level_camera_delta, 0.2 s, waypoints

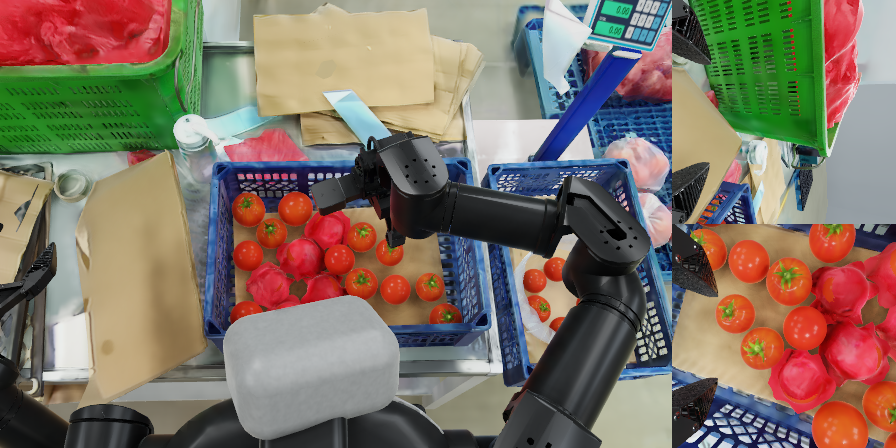R 93 1041 434, 2 100 -1, -36 1 93, 80. L -487 888 356, 33 26 91, 94 -1 -34, 92. Camera 1397, 1 92 38, 100 -1 0

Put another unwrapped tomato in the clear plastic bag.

R484514500499499500501
